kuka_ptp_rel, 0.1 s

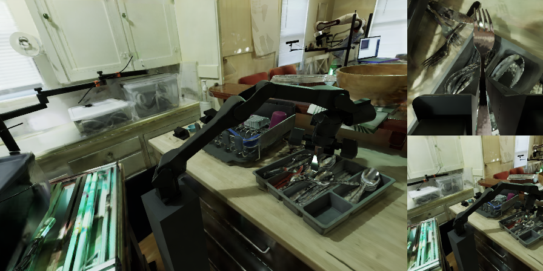R joints -36 144 130 -67 -24 -54, 461 -249 60, 35 25 -90, 35 -93 -12, 8. Camera -168 -459 442, 53 73 -43, 77 -63 -11

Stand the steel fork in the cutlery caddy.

PTP_REL {A1 0.03, A2 -0.69, A3 -0.17, A4 0.00, A5 0.13, A6 0.12}
GRIP(3.8)
